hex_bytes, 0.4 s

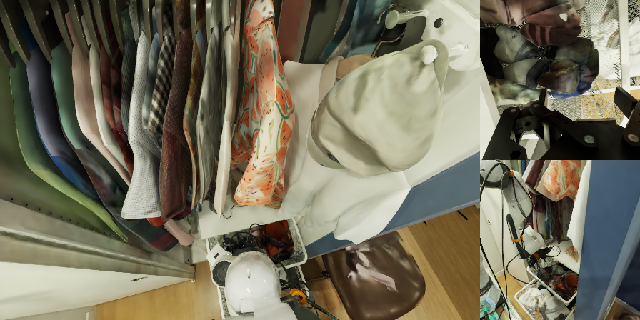R -24 1052 74, 6 98 16, 7 16 -98, 88. Camera 1036, 0 88 48, 100 -1 0

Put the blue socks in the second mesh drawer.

6DF79488372B6998A9000
